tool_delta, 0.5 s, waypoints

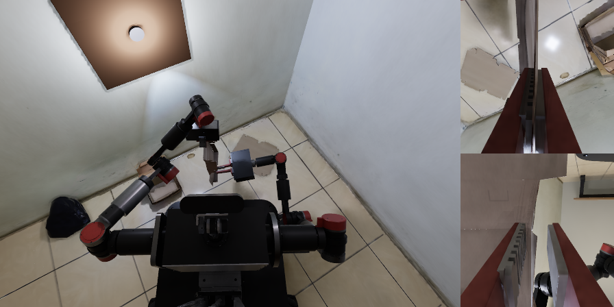R -56 1043 477, -98 18 -12, 13 0 -99, 14. L -117 942 557, 0 100 1, -100 0 0, 1. Camera 1490, 0 88 48, 100 0 0

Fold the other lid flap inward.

R501501494501500500501 L503500503500501499499
